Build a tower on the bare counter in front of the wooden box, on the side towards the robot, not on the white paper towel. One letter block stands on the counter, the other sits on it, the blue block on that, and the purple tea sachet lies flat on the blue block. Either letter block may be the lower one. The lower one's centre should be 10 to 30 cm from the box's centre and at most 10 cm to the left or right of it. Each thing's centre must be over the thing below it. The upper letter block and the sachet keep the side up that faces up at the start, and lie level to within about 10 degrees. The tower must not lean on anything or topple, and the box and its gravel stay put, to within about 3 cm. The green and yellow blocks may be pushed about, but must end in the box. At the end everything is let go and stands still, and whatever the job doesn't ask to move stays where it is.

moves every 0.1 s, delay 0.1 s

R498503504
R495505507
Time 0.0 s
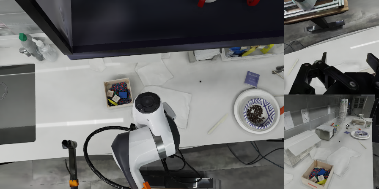C579 R508751253504596472403510522088e545676160

R488513518502500500490
R481519528504500501490
R473527540505501500481
R467533547506501500489
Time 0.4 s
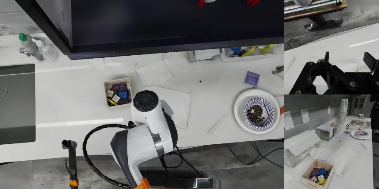C579 R505755257503597475403508521077e545676164

R464536553506501499481
R463538556506501500489
R462537558506502500479
R462536559506502500489
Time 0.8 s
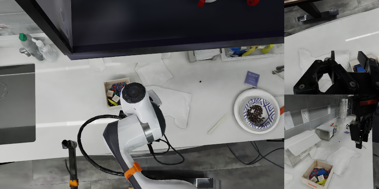C579 R495765271502598482403506522056e543677176

R462536559506502500478
R461535559506502500488
R460535559506502500477
R460535559506502500487
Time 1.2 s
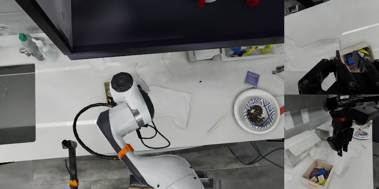C579 R485776287501599489403504522034e540681192

R459535560506502501477
R459535560506502501486
R463532556506502501481
R467529551505502500488
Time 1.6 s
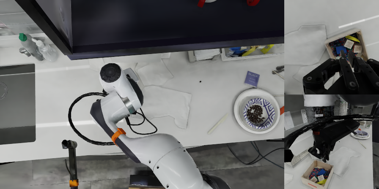C579 R474786302500600495403501523013e537689207

R476522540504502500489
R482515531503502500500
R490508521503502499500
R496503514502502499500
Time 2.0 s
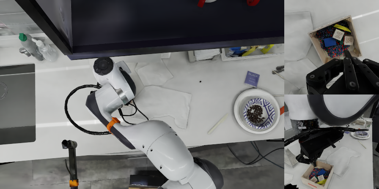C579 R467793313498600498403499523000e533698217

R499500509502502499500
R501499506501502498500
R502500505501502498500
R502501504
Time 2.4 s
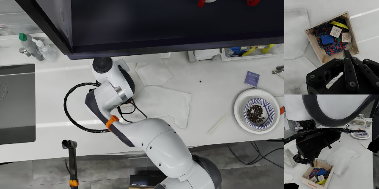C579 R466793315498600499403498523000e532699218

R502502502
R501502501
hold
hold
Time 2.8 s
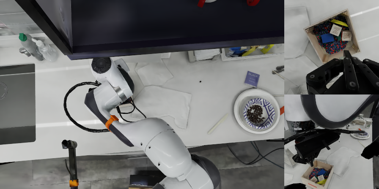C579 R466794316499600500403499525000e532700219

R502499499
R502499498
R501499498
hold
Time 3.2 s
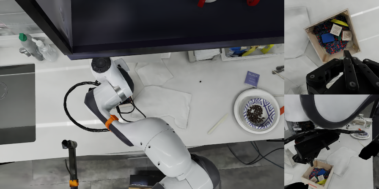C579 R466794316500600500403500525000e531700219

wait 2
R497505496
R494511493
R491519490
R488526487
R488531488
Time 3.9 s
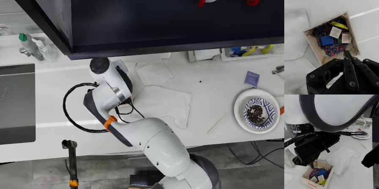C579 R465795314500600499403500525000e531700219

R489534491
R493534495
R497534498
R499531501502501502500
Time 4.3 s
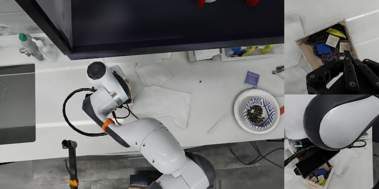C579 R462805311501600498403501524000e529702220

R500528501502501502500
R500523501502501501500
R499519501
R499516501
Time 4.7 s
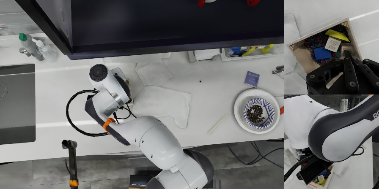C579 R462813311501600497403501525000e529705222

R498515502503500502500
R500514507502500502500
R501514511
R503514514
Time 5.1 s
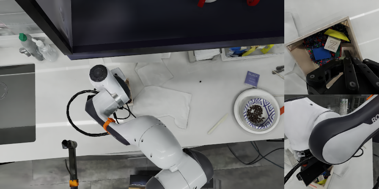C579 R462813311501600498403501525000e528705223

R503514518
R505514519
R507514518
R511514513
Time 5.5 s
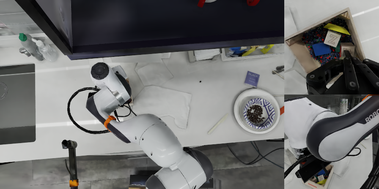C579 R463813315500600500404500527000e529706224

R515514507
R518514502
R520514499
R519511497
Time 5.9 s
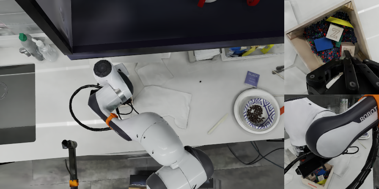C579 R465813317500600500404500528000e529707225

R518507495
R513500494
R508494493
R502486492500497501514
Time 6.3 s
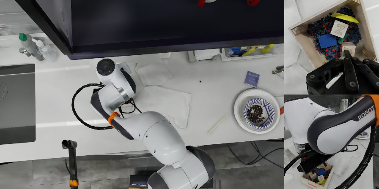C579 R468813318500600500404500528000e530707225

R496478491500497501509
R495473484500503501523
R494472476499510501514
R497477468499518501528
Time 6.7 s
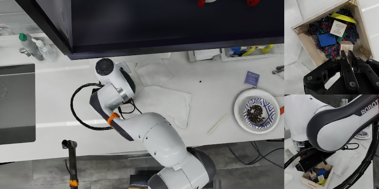C579 R467809318500600501404500529017e530705223

R502484461499523501518
R506490459499524501521
R509493461499524501512
R509495471500517502510
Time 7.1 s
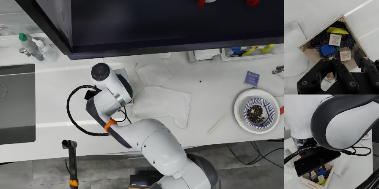C579 R466805311502600500412501547044e530700219

R507497481500510503500
R505498488501505503500
R504499492501503503500
R502499493501502503500
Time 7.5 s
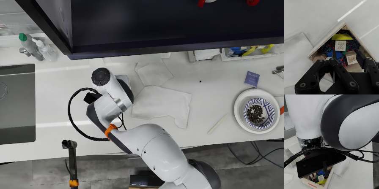C579 R467804306502600499417502556050e531697215

R501499493501502503500
R501498493
R501498495
R501499497
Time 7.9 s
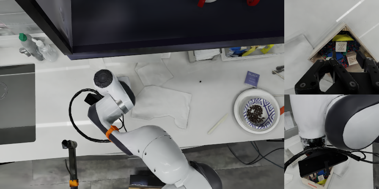C579 R467804305500600500418500557050e531695214

hold
hold
R499502501
R499501501
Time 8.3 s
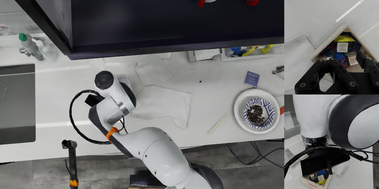C579 R468803304500600500418500558050e532694213

R498501502
R498501502
R498501502
R498501502
R498501502
R498501502
R498501502
R499501502
R499501502
R498501502
R499501501
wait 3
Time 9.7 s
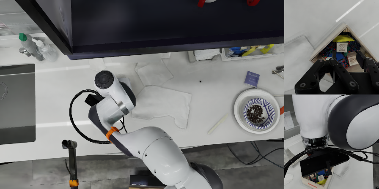C579 R468804305500600500418500558050e532695213

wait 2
R501506499
R501513499
R501521499
R502527500
R502528500
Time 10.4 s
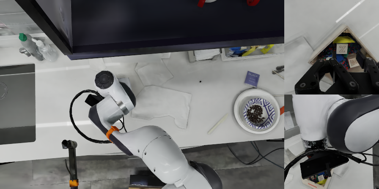C579 R467807304499600500418500558050e531696214

R504528500
R505524499
R506520499
R506513498
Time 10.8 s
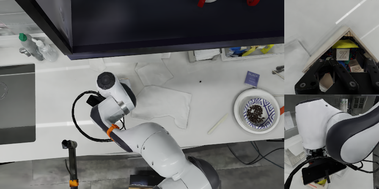C579 R467815304498600498419499558050e530699217

R507507498
R507502498
R507500499
R507500499
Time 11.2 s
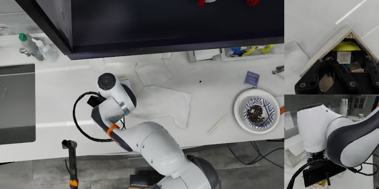C579 R466817304498600498418499558050e530700218

R507500499
R507500499
R506500498
R505499497
R504497497
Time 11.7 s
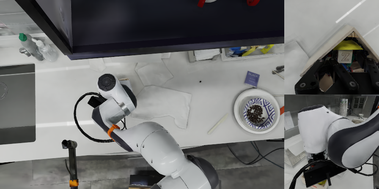C579 R467818304499600500418499557050e530699218

R503496498
R502496498
R501497499
hold
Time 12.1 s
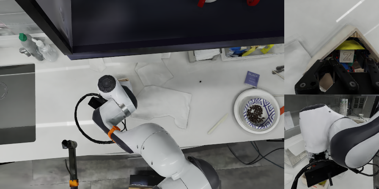C579 R468817304500600500418500557050e530698217

hold
R499502500
R499502501
R499502501
R499501501
R499501501
R498501501
R498501501
R498501501
R499501501
R499501501
R499501501
R499501501
R499501501499500501460
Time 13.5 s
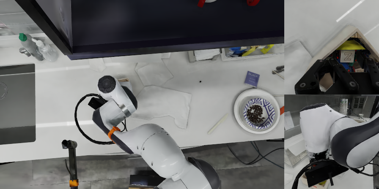C579 R468817303500600501418500558050e530698216

R499501501499500501460
R499501501499500501460
R499500502500500501464
R499500502500500501471
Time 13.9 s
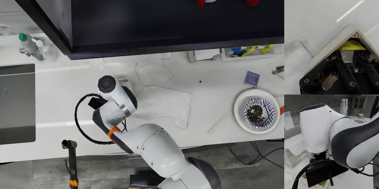C579 R468817303500600500418500558030e530698217

R499500501500500501471
R499500501500500500471
hold
hold
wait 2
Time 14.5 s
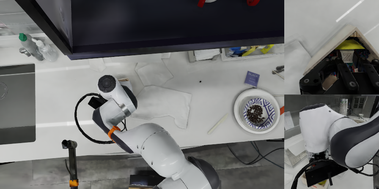C579 R468817304500600501418499558029e530698217

R500491499
R500482499
R500463498
R501446496
R505433485498501500490
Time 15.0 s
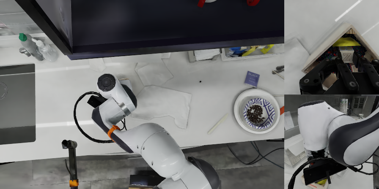C579 R467813306499600502419498558029e531698216

R510427476498502499490
R520443454498505499490
R529462436498508499490
R537484421499512499490
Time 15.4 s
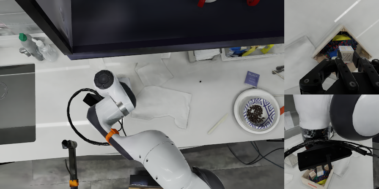C579 R467796302498600501421498561029e533691208

R542498412499514498490
R539515421501514498490
R535528432501513498490
R527539452502510499490
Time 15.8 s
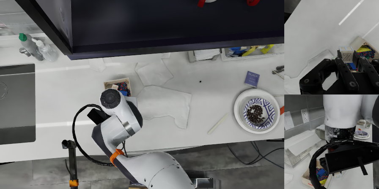C579 R473795285499600498427500568029e537683195

R520546469502508500490
R513547483502506500490
R509546491501505500490
R506535496501503499490
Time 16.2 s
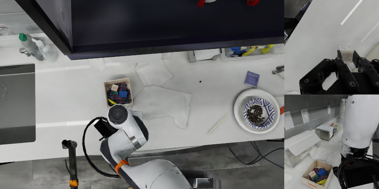C579 R479809273499600499433500575029e537681191

R505525499
R505516501
R505510501
R505504501
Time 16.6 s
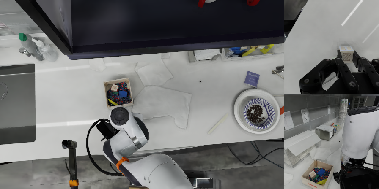C579 R479818272498600498435500576029e536683196

R505502501
R505500501
R506499501
R506499501
R506499500
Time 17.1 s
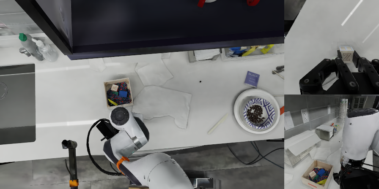C579 R479819272498600498435500576029e536684197

R505499500
R504499499
R503499498
R502498498
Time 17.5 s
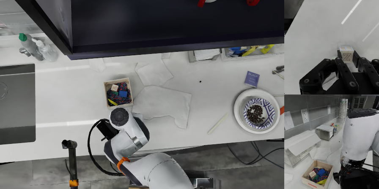C579 R480819273499600500435500576029e536684197

R502498498
R502497499
R501497499
R501498499
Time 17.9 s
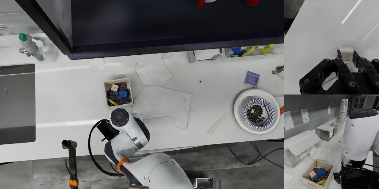C579 R480819273500600500435500576029e536684197

hold
hold
hold
hold
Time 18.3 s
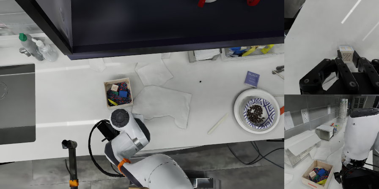C579 R480818272500600500435500576029e536683196

hold
R499502501
R499503501
R499503501500500500521
R499503501500500500521
R499502501500500500521
R499501501500500500513
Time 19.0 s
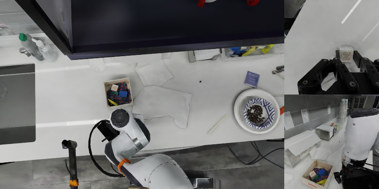C579 R480819272500600500435500576042e536683196

R499492501
R499484501
R499465501
R499448500
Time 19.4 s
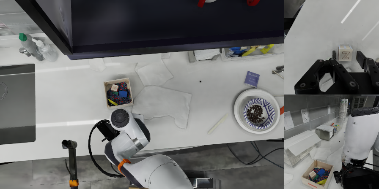C579 R480817273500600501435499576051e537683195

R497436503498498500500
R494429507498495501500
R487445525497486501500
R480463543496479501500
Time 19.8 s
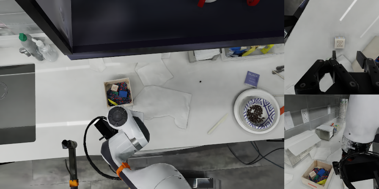C579 R480801276501600504434498575051e538680188

R474485559495473501500
R470502571494470501500
R469514577494469500500
R468519580494470500500
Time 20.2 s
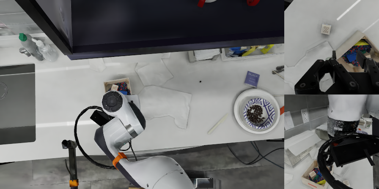C579 R477791287500600505421497561051e538681192

R470526572495474500500
R473531564495478500500
R478532549495484500500
R481531537495488500500
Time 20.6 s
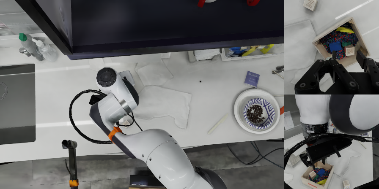C579 R470796310499600504408498538051e533693211

R485522523496491500500
R489514512496493499500
R492507505497495499500
R494504502497496499500
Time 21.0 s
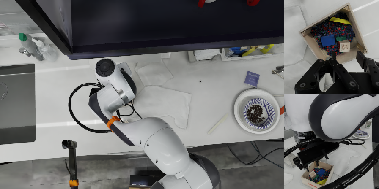C579 R468802317499600503406498533051e531700219

R496504500497496499500
R497505500497496499500
R497506500497497499500
R497506501
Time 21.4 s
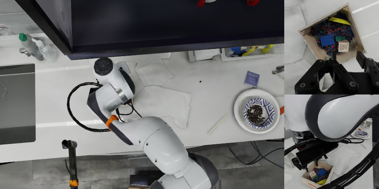C579 R467801317500600501405499531051e530701220

R498504501
R499502501
hold
R501498500
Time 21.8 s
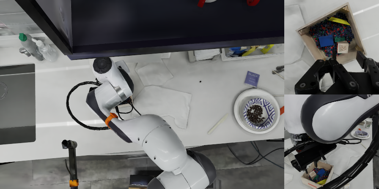C579 R466803317500600499404500529051e530703222

R501498499
R501498499
R501499498
R501499498
R501499498
R501499498
R501499498
R501499498
R501499498
R501499498
R501499498
R502499498
R502499498
R502500498
hold
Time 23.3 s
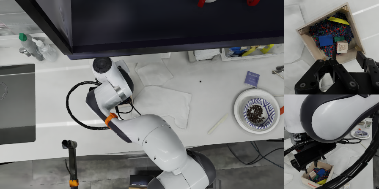C579 R466803317500600500404500529051e530703222

hold
hold
hold
hold
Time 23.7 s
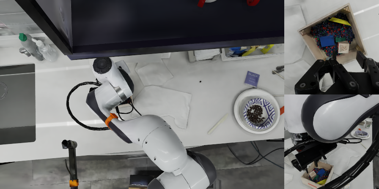C579 R467803317500600499404500529051e530703221

hold
R498506502
R498511503
R498518504501499501500
R497524505
R496527506
R495529507
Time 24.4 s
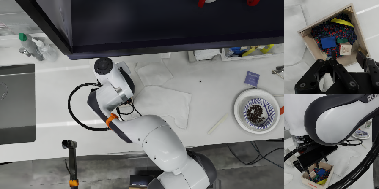C579 R467806316501600499404501529051e530703222

R495528507
R494527508
R495524507
R495521507
